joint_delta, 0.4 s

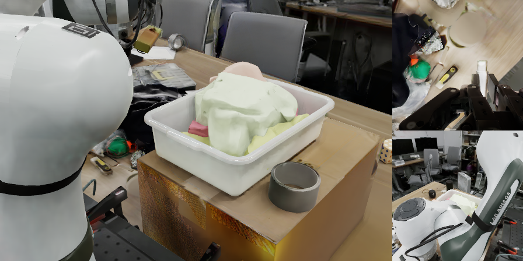R joints 25 34 19 -111 -18 144 -69, 450 428 292, 0 0 -100, -82 -57 0, 13. Camera -128 -355 727, 65 58 -49, 66 -75 0

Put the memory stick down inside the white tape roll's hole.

R407214536309644424475487
